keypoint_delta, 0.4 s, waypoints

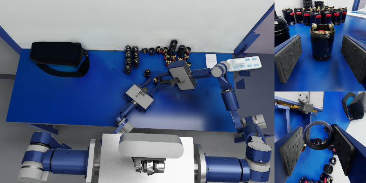R 136 1128 429, -73 67 14, -51 -67 53, 39. L 108 1263 452, 63 22 74, 76 -1 -65, 54. Camera 1297, 1 95 30, 100 -1 0

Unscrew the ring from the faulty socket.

R500500500480474521520526479 L439491495498502499506502495
